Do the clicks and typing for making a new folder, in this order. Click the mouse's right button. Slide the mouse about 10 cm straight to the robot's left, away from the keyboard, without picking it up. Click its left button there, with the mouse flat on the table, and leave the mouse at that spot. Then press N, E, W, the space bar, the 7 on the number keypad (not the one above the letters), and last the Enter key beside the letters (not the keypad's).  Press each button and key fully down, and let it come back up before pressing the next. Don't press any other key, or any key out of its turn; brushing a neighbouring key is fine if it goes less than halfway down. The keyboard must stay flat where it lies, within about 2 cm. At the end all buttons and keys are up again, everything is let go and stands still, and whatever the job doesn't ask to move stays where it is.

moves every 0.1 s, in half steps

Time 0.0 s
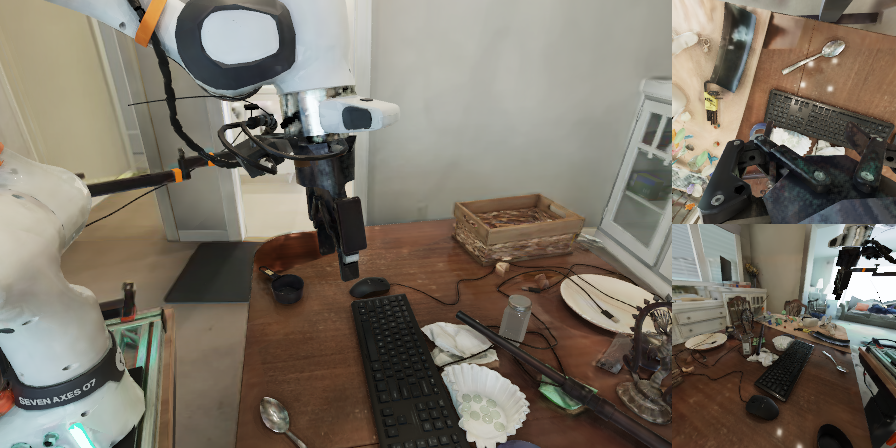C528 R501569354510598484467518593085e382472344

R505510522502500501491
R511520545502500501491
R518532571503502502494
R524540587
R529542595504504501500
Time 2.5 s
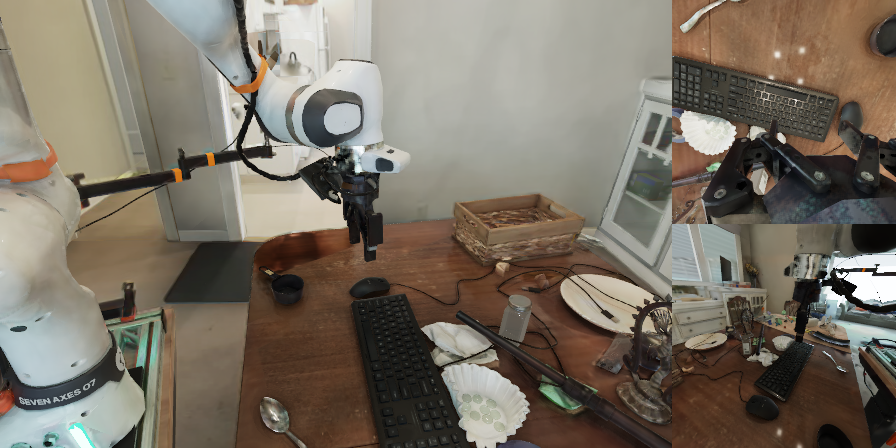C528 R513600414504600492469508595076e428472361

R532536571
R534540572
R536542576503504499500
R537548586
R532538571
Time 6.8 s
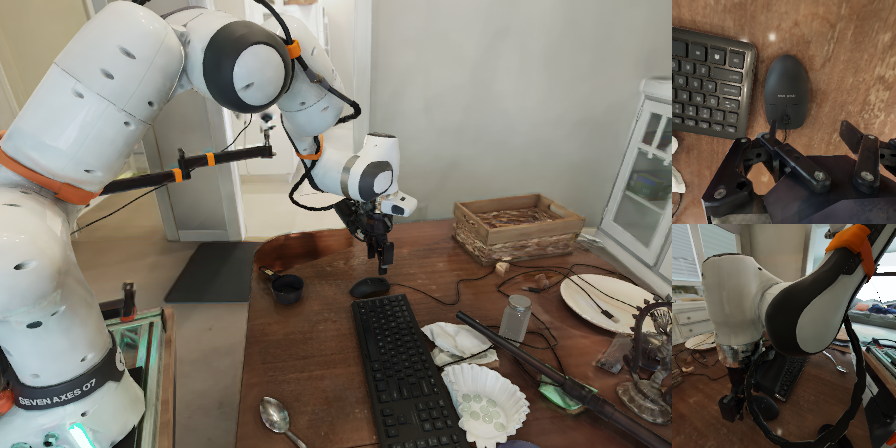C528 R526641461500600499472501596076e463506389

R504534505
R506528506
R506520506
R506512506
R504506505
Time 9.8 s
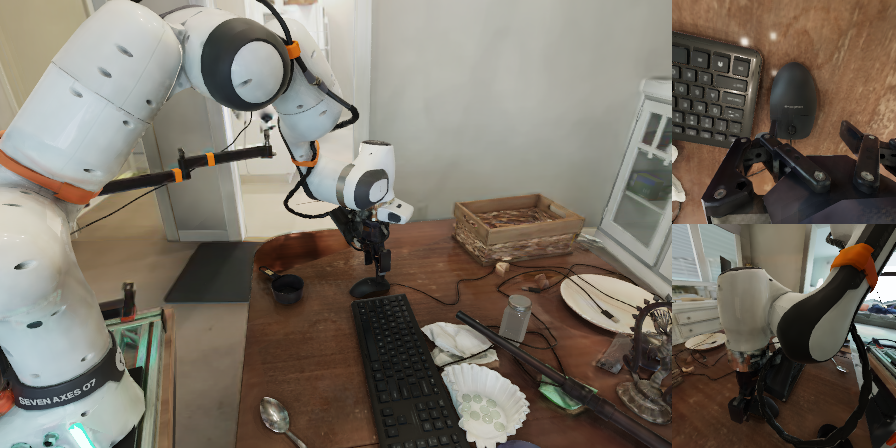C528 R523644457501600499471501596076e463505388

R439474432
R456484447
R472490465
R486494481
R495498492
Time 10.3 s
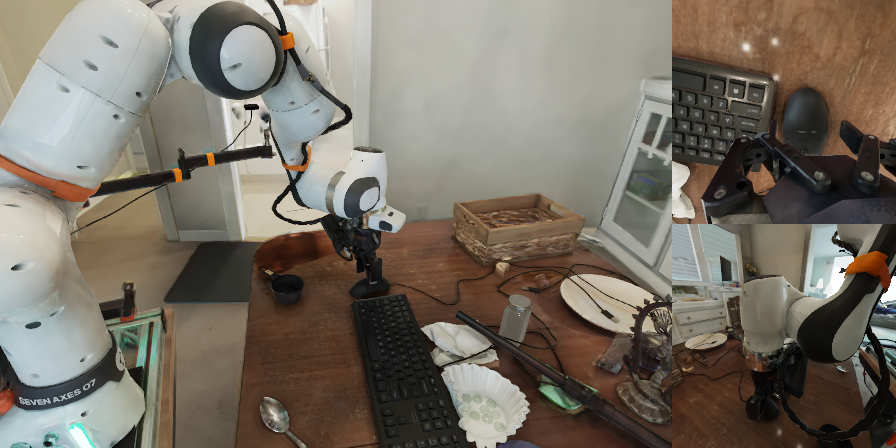C528 R518646452500600500471500596076e461502386

R501500498
R504504501
R504502501
R506502502
R506504502
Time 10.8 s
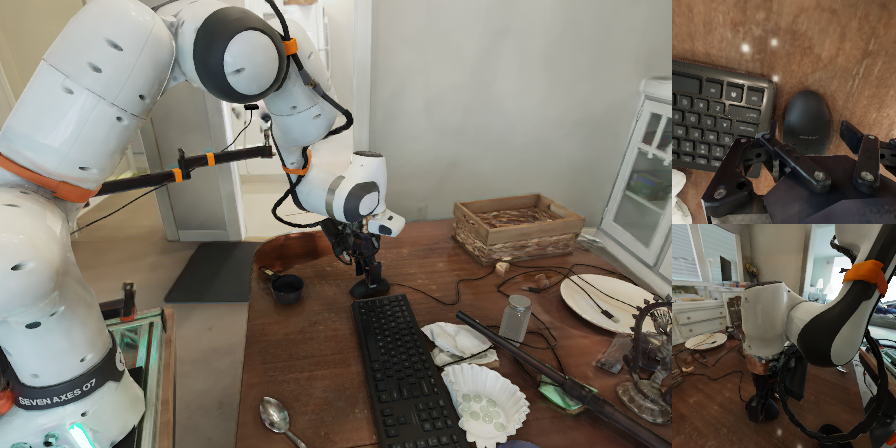C528 R518648451500600500471500596076e462503386

R508506503
R506508502
R508502503
R508496503
R508492503
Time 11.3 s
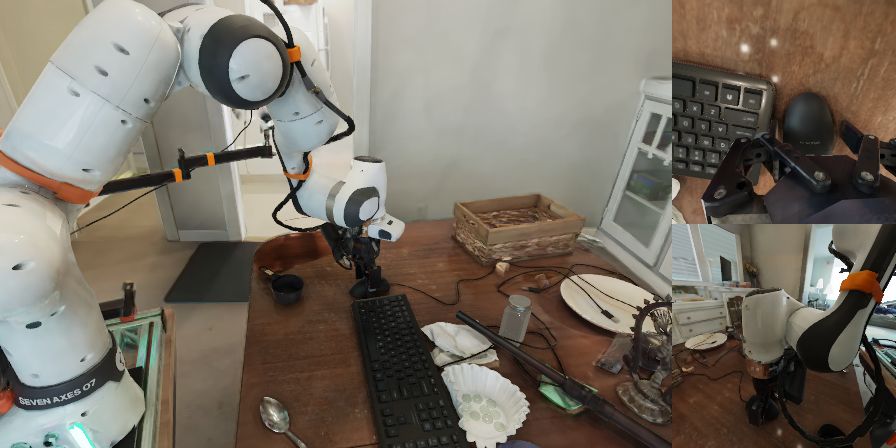C528 R517651452499600500471500596076e463505387

R508488503
R507488500
R506488499
R502490497
R499492497
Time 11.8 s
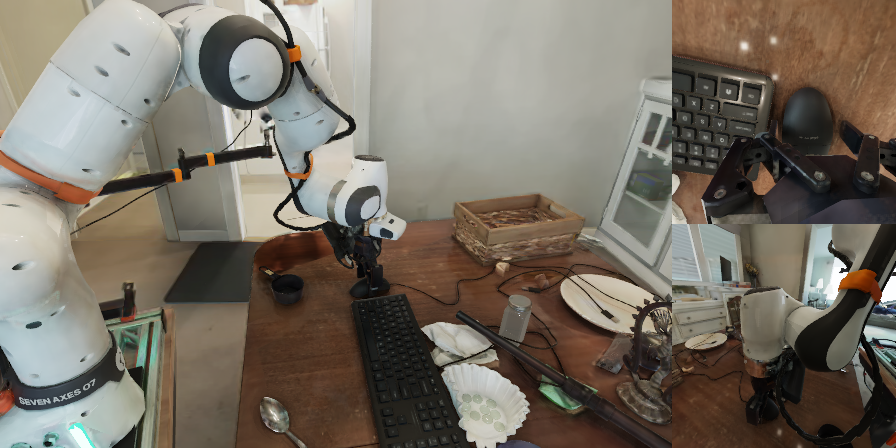C528 R519650452500600500471500596076e463505387

R498492496
R498494496
R498494496
R496494495
R496496495
R494498494
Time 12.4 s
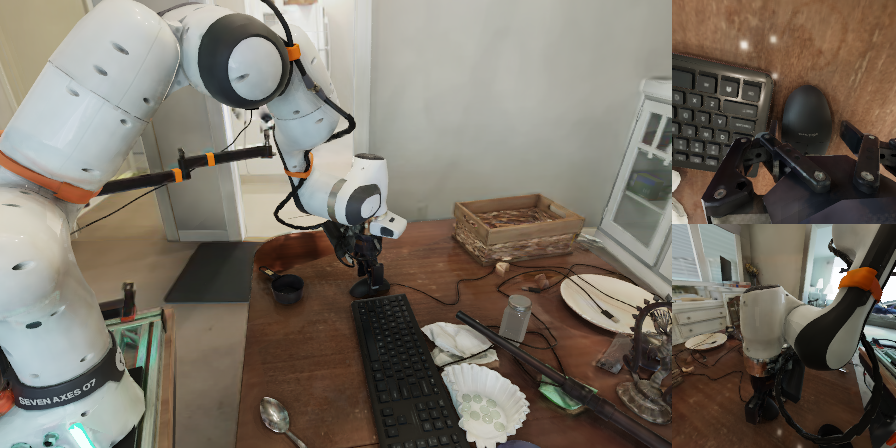C528 R519649452501600501471500596076e463505387

R494500494
R494500494
R494500494
R495498497
R497498498
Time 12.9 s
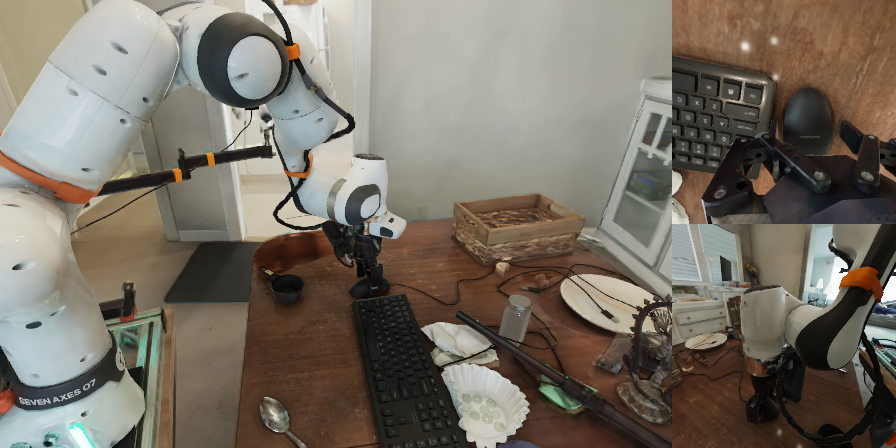C528 R518649452500600500471500596076e463504387

hold
hold
hold
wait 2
R500502500500500500460
R500502500500500500460
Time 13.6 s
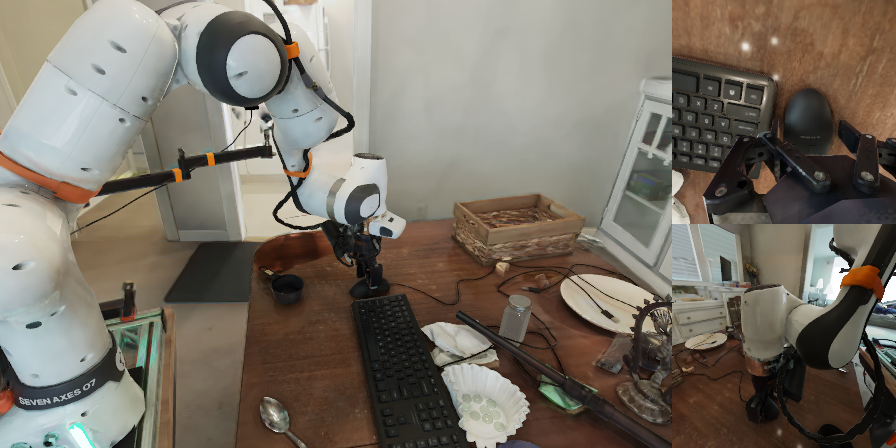C528 R518649452500600500470500596073e463504387

R500502500500500500460
R502502501500500500460
R502502501500500500460
R502502501500500500460
R502502501500500500460
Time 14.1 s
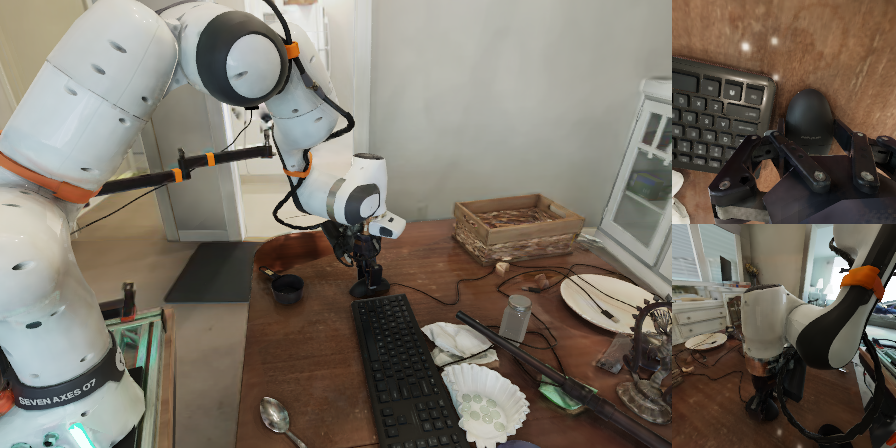C528 R518649452500600500470500596061e462504387

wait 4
R498504506
R497506512
R491508528
R487510542
R483510558
R483512570
R483512577
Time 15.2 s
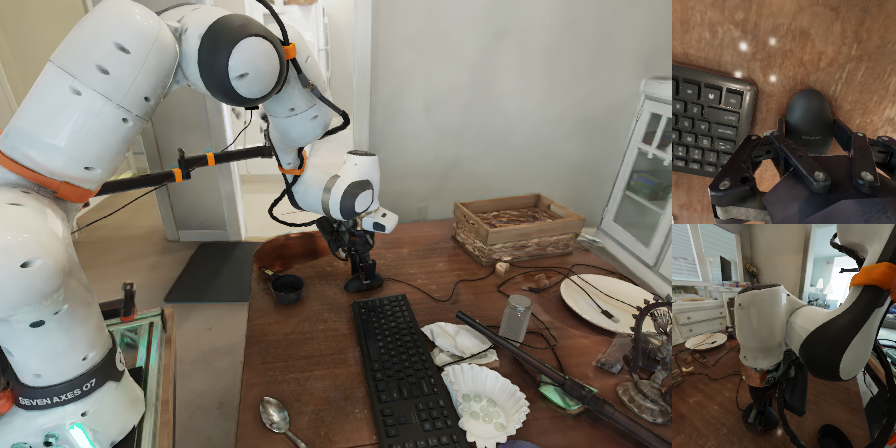C528 R514649458500600499468501595061e461505390

R486512577
R494512561
R498510554500506500490
R501510546502506501490
R502510544502506501490
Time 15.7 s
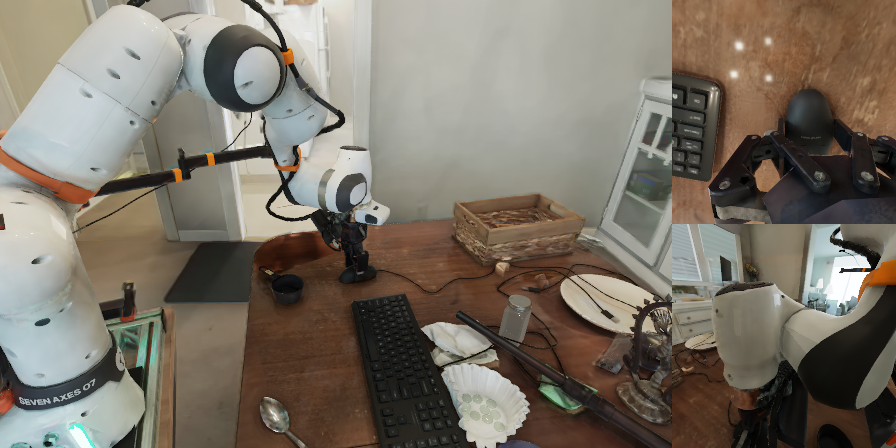C528 R511649467501600499467501595061e459508394

R500510540502506501490
R499508538502508501490
R499508535502508501490
R499506535502508501490
R501506532502506501490
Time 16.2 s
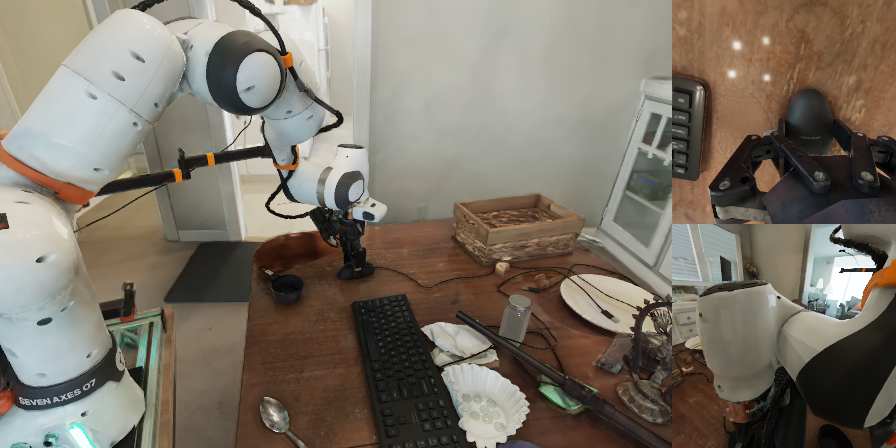C528 R510649471501600499468501595061e459509396

R502504530502506501490
R503504528502506501490
R504504524501508503490
R504506519501508503490
R505506518502508501490
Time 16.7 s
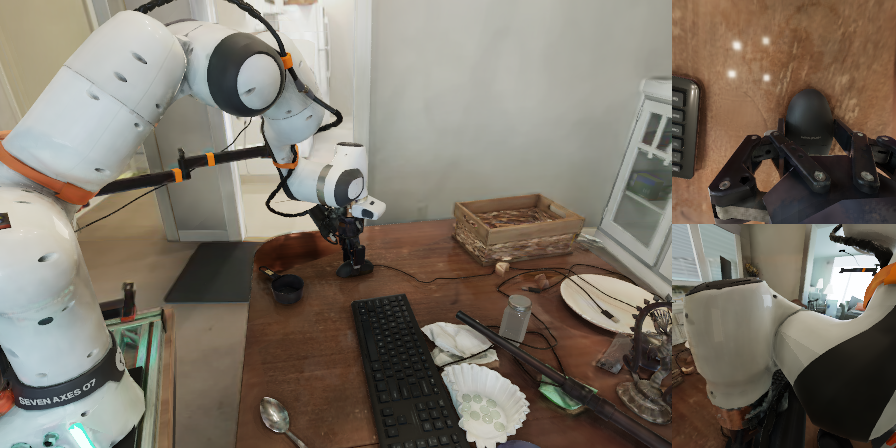C528 R509649473501600499468502595061e458510397

R504508517502506501490
R504508517502506501490
R503506514502506501490
R502504511
R501504506
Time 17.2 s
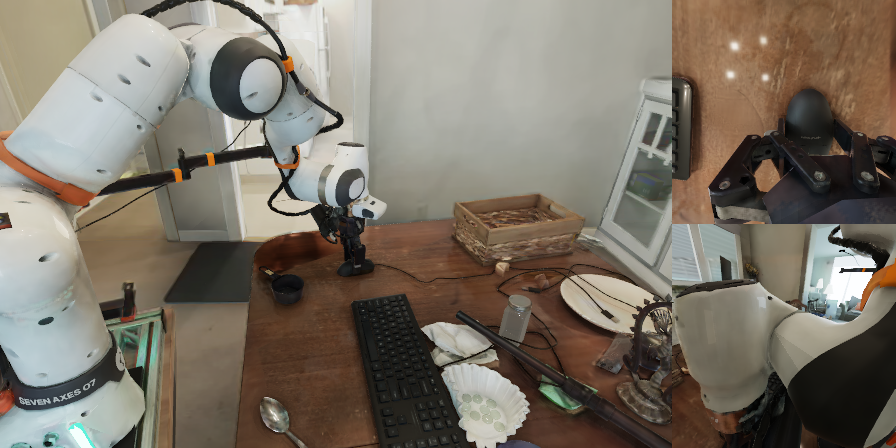C528 R510649475501600499470501595061e459511398

R499504502
R497504501
R498504499
R498504499
R498504499502500501524
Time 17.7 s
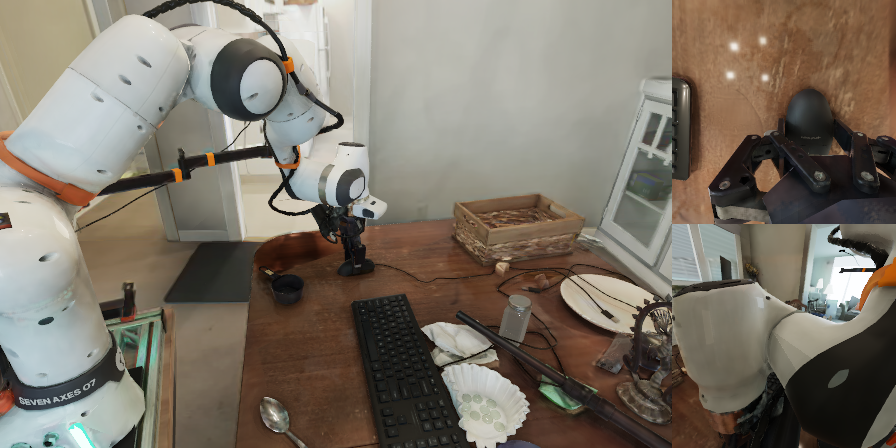C528 R510649475501600499471501596061e459511398

R498504499502500501524
R498504499502500501524
R500500500502498501518
R503494502503498499509
R504490505
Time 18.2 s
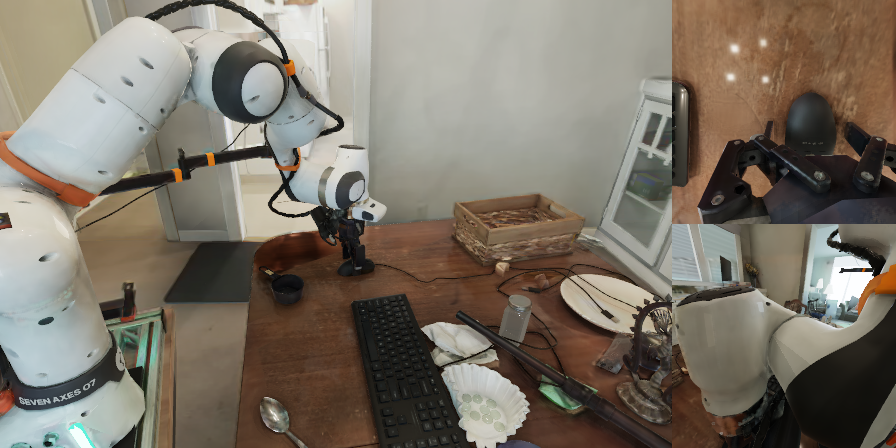C528 R510651475500600499471501596085e459512398

R503490502
R502492501
R498494499
R499494497
R498496496
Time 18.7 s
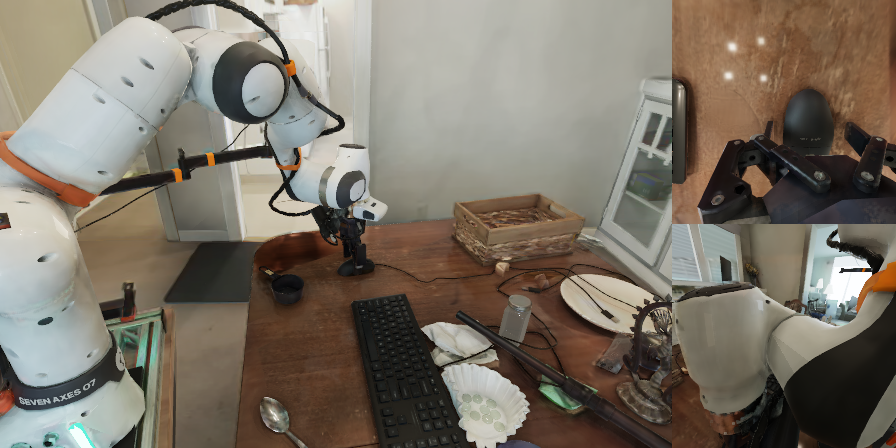C528 R510650475500600500471500596085e459512398

R498496496
R496470495
R496444495
R519440486
R538448470
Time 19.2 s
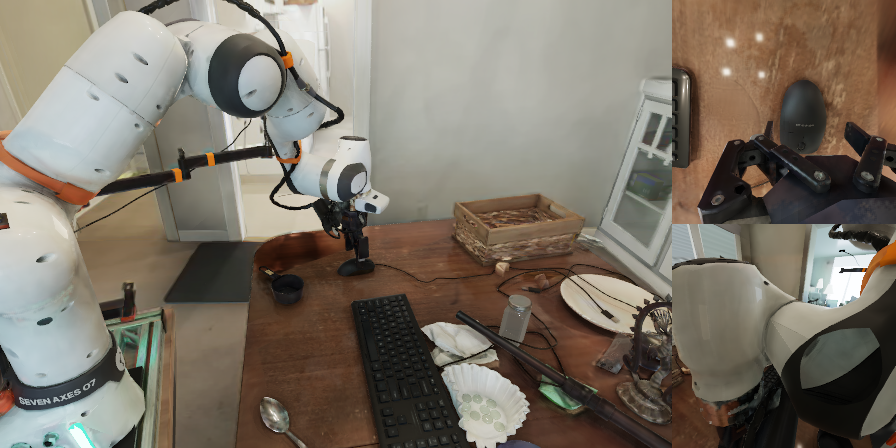C528 R512645477501600502470499595085e459510397

R549474461495500504500
R551498462495502504500
R545512472495502504500
R529516485
R519526496
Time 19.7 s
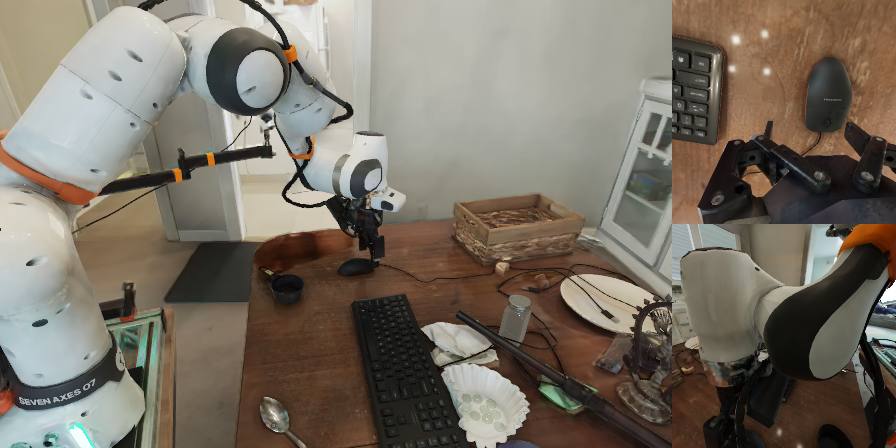C528 R522642470501600501470499596085e461508393

R511534502
R509538504
R511536502
R511528502
R511522502
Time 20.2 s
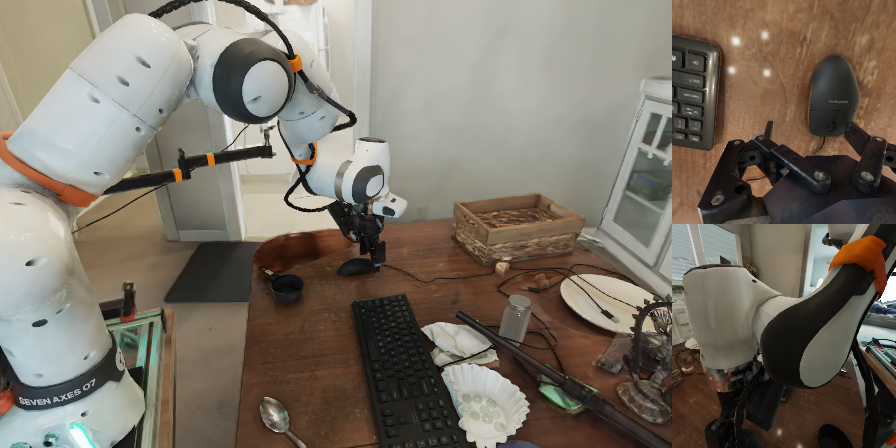C528 R522645470500600501470499596085e462511394

R511516502
R509514504
R508516503
R508518503
R507520500
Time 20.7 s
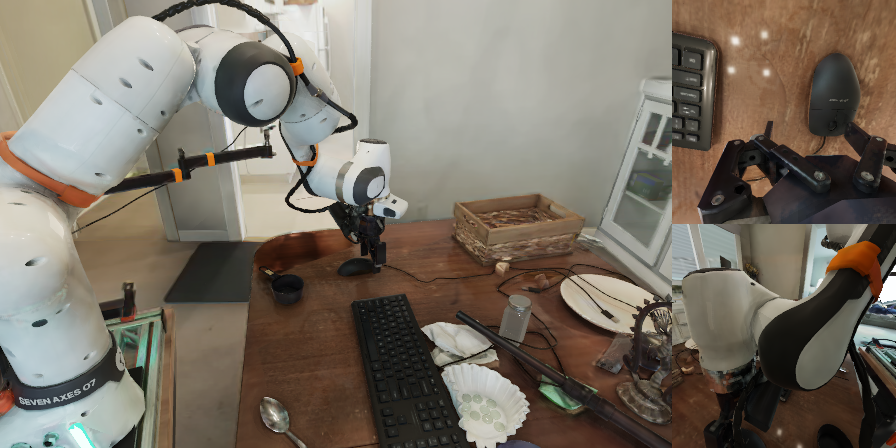C528 R522646470500600501471499596085e463512394

R506520499
R506520499
R506518499
R507518500
R507516500
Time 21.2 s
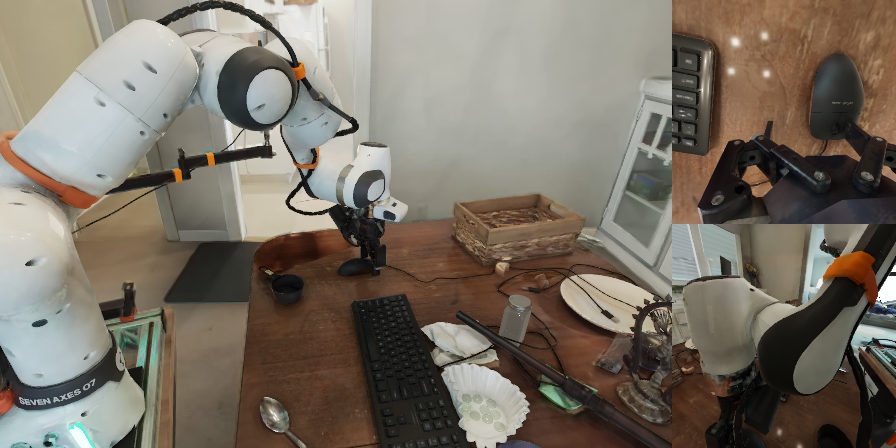C528 R522648470500600501471499596085e463513394

R507514500
R507512500
R506512502
R506512502
R504510501
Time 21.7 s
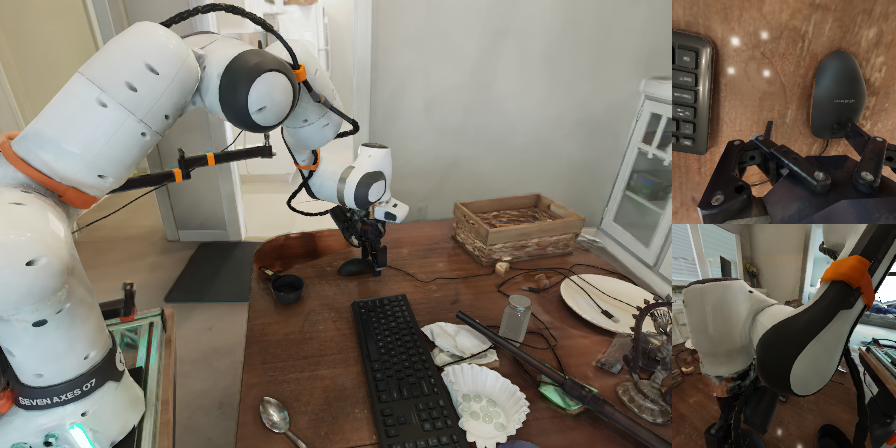C528 R523649470500600501471499596085e464514395

R503508499
R498508499
R495506497
R495506497
R493506496
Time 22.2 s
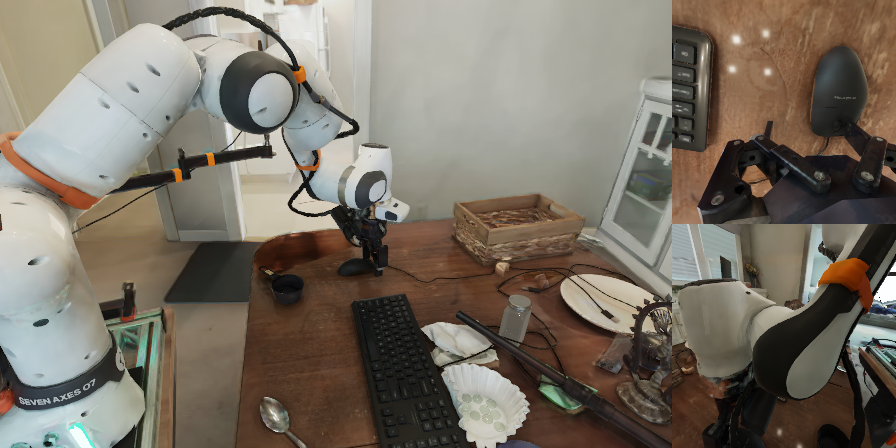C528 R524649471501600500470500596085e463514395

R493506496
R493506496
R495474497
R495442497
R495422475505502496500
R496402455513504492500
R491404425517506489500
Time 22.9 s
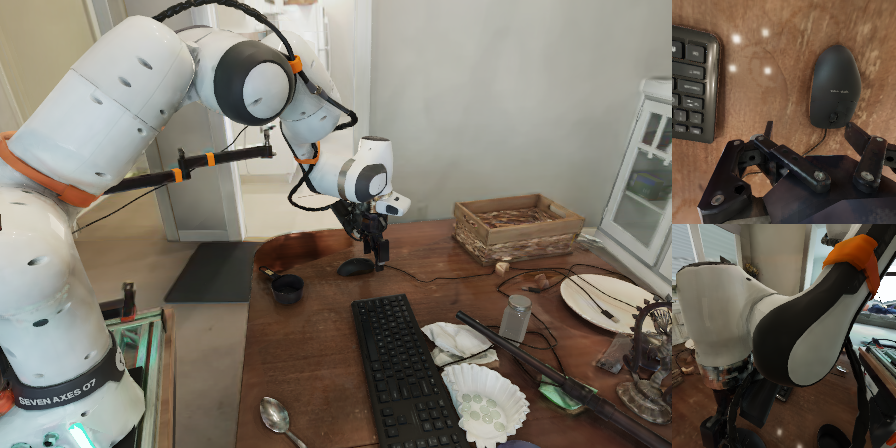C528 R525643470502600502472499596085e462510393

R488414401519506486500
R482426393519506486500
R476438387520506487500
R473446387521506485500
R472450393521506485500
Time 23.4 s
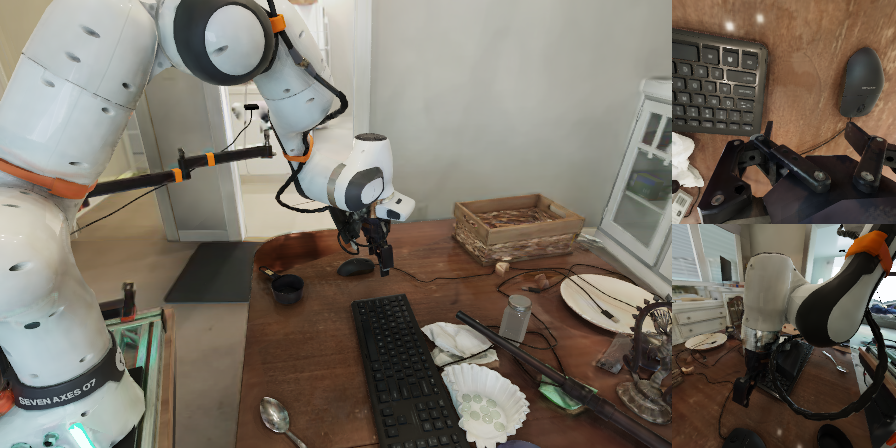C528 R527636453510599512476491597085e459497382

R470454392521506485500
R469458394521504485500
R470460399520504484500
R470466399520504484500
R472472400520506484500
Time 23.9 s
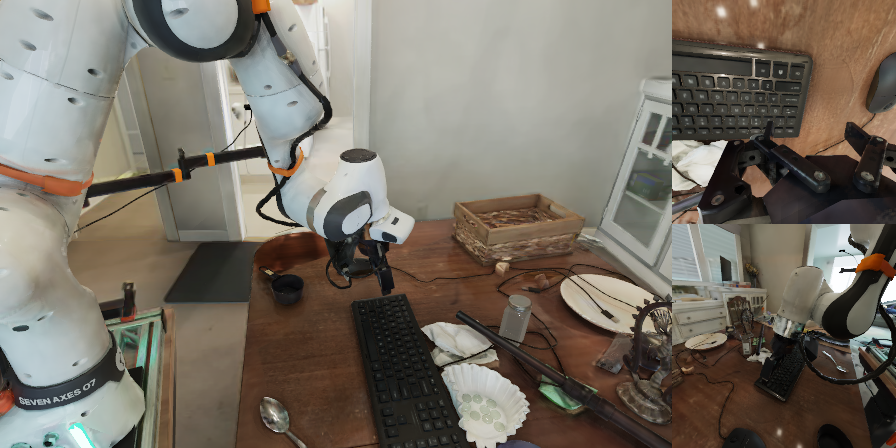C528 R526635435518596521479483596085e458491372

R473474406520504484500
R474482412519504486500
R476486423519504486500
R477488437516502487500
R478490453515500488500
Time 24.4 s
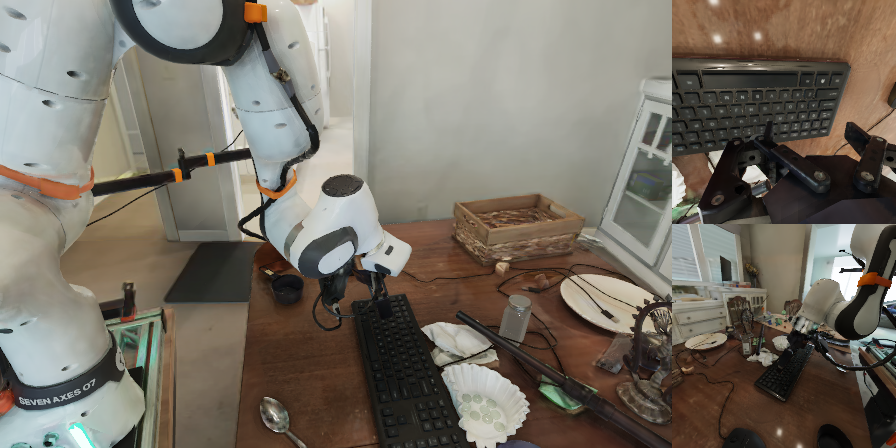C528 R525636419526592529482476595085e460490363

R479492467514500490500
R483488482511498490500
R485490490510498492500
R486490496507496493500
R486492496506496494500
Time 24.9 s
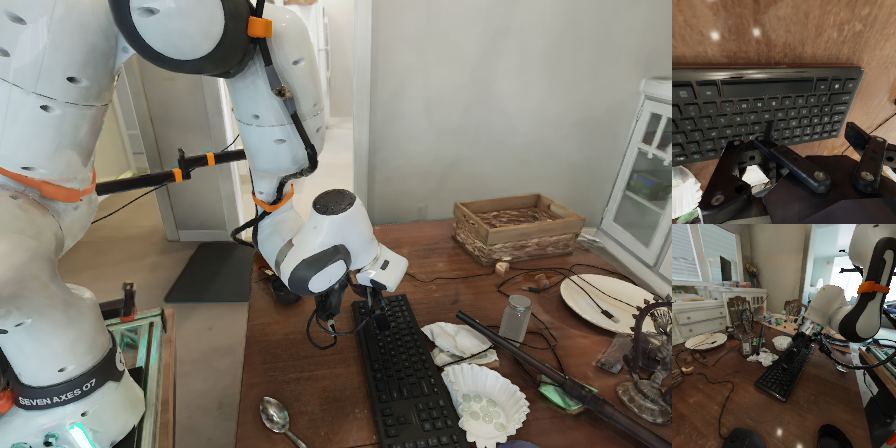C528 R524639414528591531482473595085e463491360

R487494491506496494500
R489494488506498494500
R490496486506498494500
R490492489506498494500
R490486493506496494500
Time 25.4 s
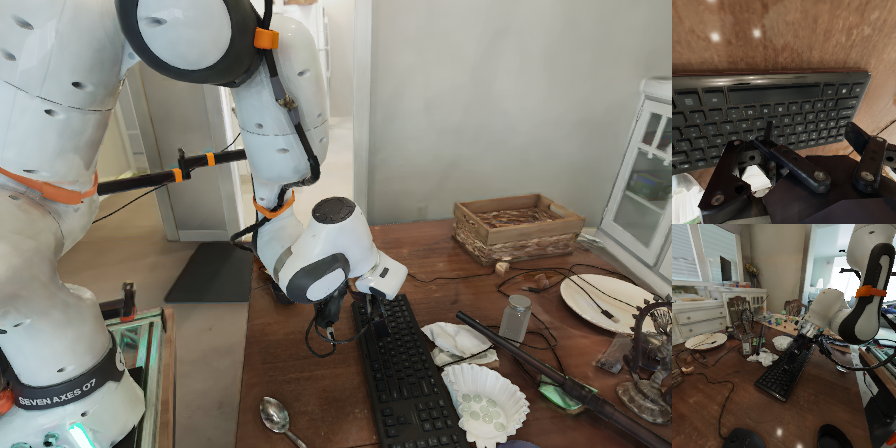C528 R524641413528591531482473595085e464493359

R489482498506496494500
R491480499504496493500
R492478502504498493500
R491478503504498493500
R490482501503498495500
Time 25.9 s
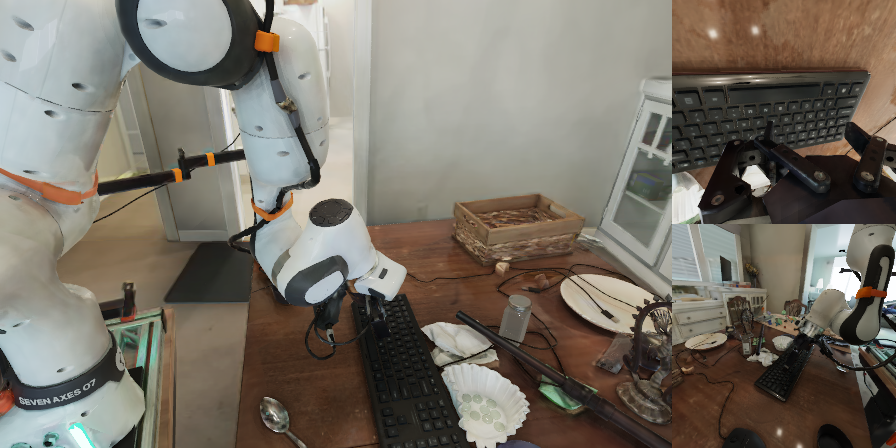C528 R524640413529590533481472594085e465493359

R491484499
R495486497
R498488496
R498490499
R499494502
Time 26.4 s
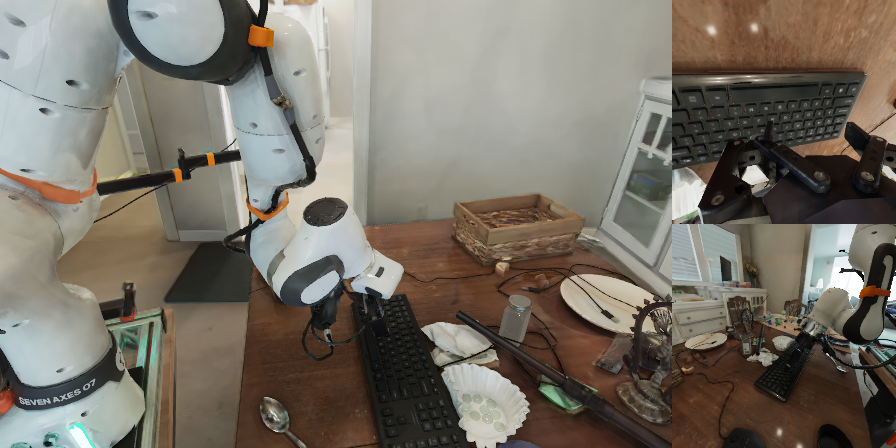C528 R523639412530589533480472594085e464492358

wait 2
R500504500
R500504500
R500504500
R500504500
R499504502
R499504502
R499504502
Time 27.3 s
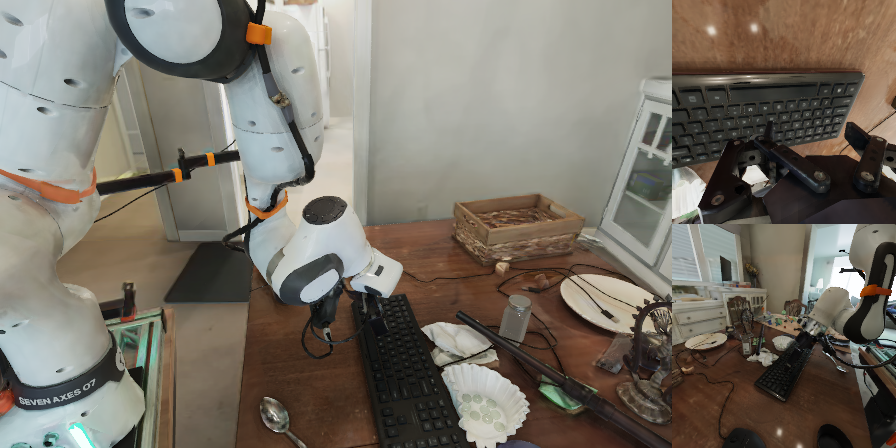C528 R522638412530589533480472594085e463492358

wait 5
R502516501
R502526501
R502528501
R507530500
R513528502
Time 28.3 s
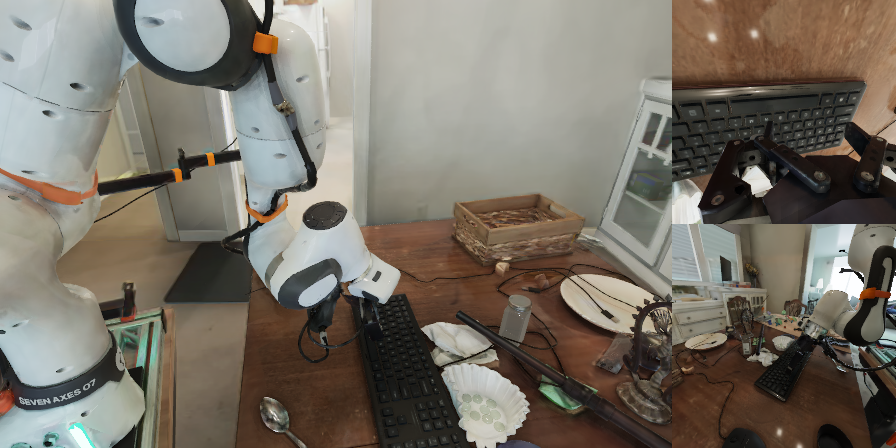C528 R520642412528590533481471594085e465493358

R516524501
R518518502
R518512502
R518508502502498494500
R517506499500498493500
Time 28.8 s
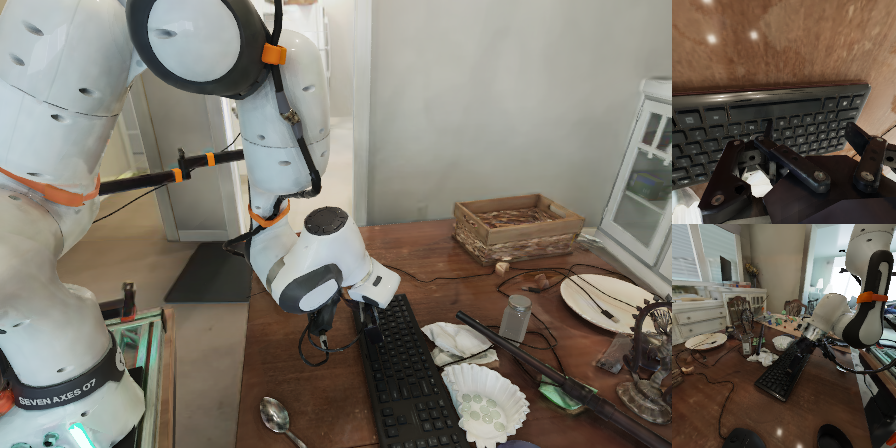C528 R521644412528590533482471594085e467495359

R517508499500498493500
R513512499
R509514501
R506514502
R506512499
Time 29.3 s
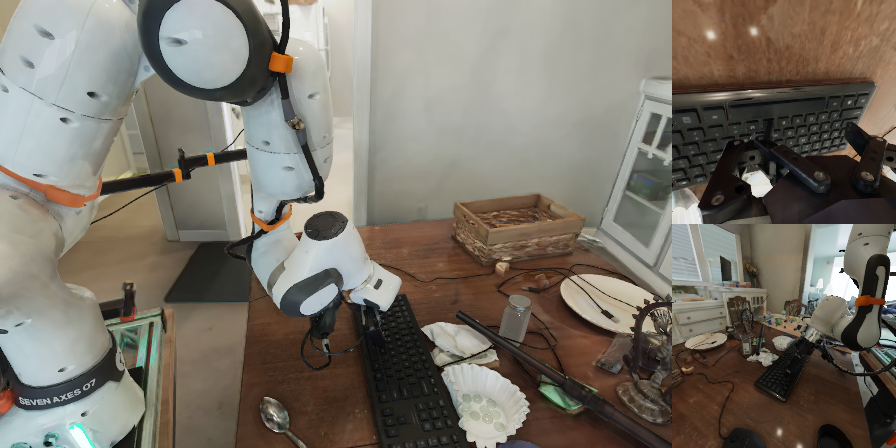C528 R522645412529590534481471594085e468497360

R506512499
R506510499
R506510499
R506508499
R506508499
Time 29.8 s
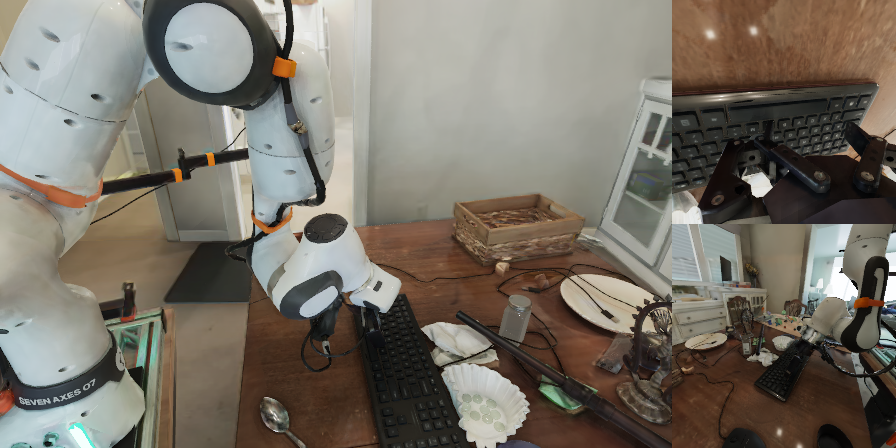C528 R522646413529589534481471594085e469498360

R506508499
R506508499
R504508498
R503508499
R501508498
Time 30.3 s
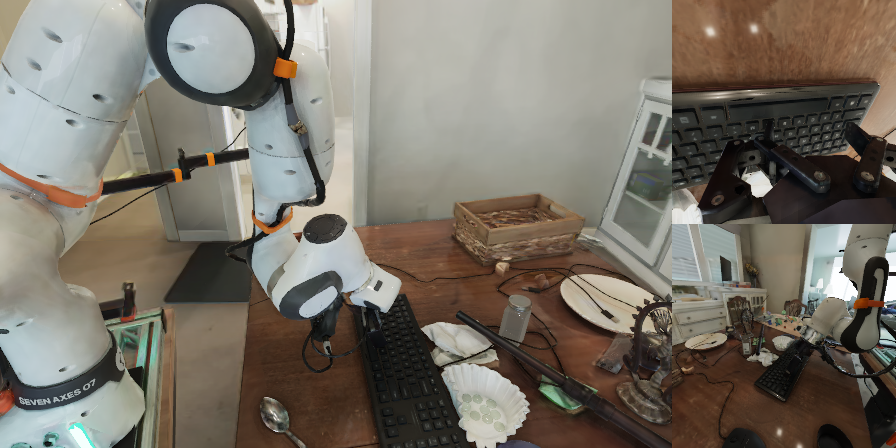C528 R522646413530589534480471594085e469498361

R501508498
R501508498
R501508498
R502474501
R502442501
R512438529
R517440554
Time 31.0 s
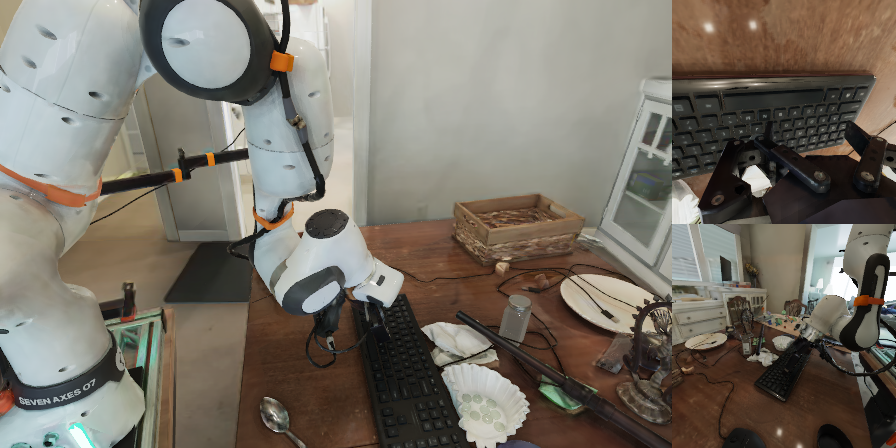C528 R525643415531589534479471593085e467497361

R518452564
R519470574498502506500
R515484572500504507500
R515492565501504506500
R513498549501504506500
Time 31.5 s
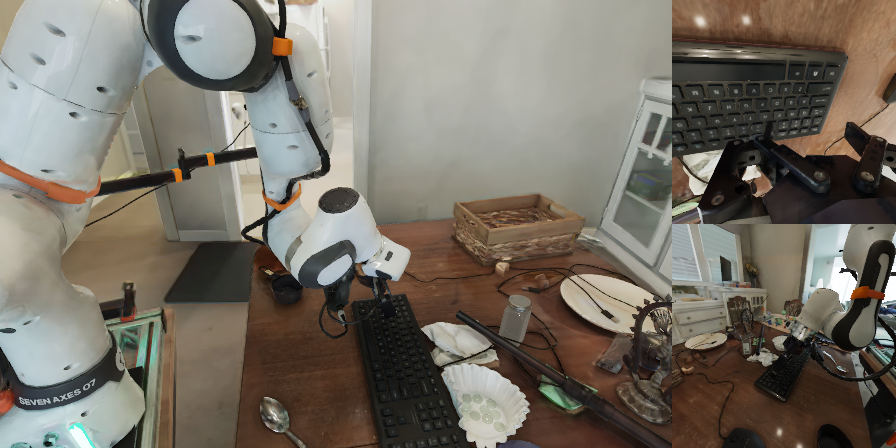C528 R529640427531589535477471593085e466496367

R511512531499504504500
R508518517499506504500
R505522510499506504500
R502518508499506504500
R503508507499504504500
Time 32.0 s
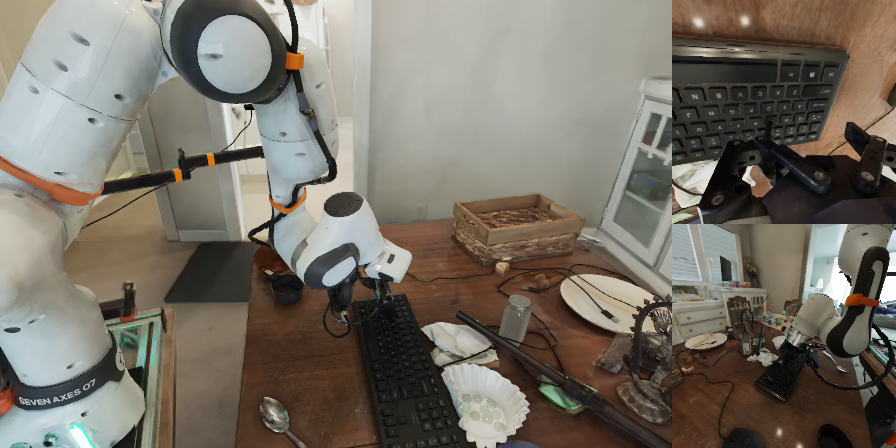C528 R530644430530589534478472593085e467500370

R501498506
R502490504
R501488503
R499488502
R496492502
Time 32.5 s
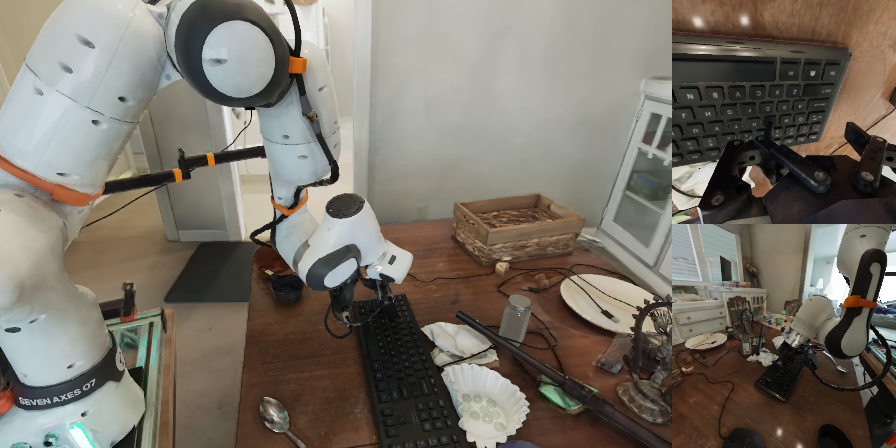C528 R531645431530589534478472593085e468501371

R494498501
R494500501
R496504499
R496506499
R496508499
R496508499
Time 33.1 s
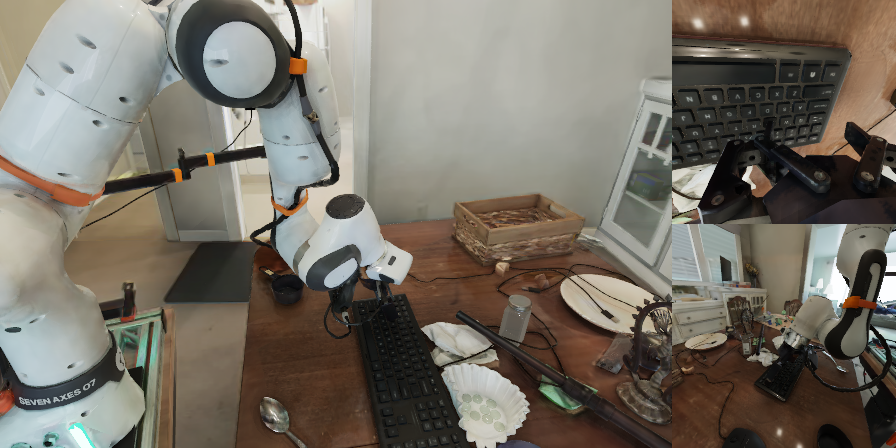C528 R530645431530589534479472594085e468501371

R497508501
R497508501
R497508501
R497508501
R497508501
R497508501
R497508501
R497508501
R497508501
R496478502
R496448502
R495450518
R491456532
R488468530
